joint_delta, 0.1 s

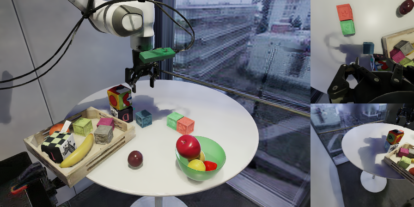R joints 12 20 -9 -108 8 128 -83, 629 46 171, 1 3 -100, -99 12 -1, 85. Camera 190 -490 483, 60 64 -48, 72 -69 0

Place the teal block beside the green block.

R507500491505478487522499
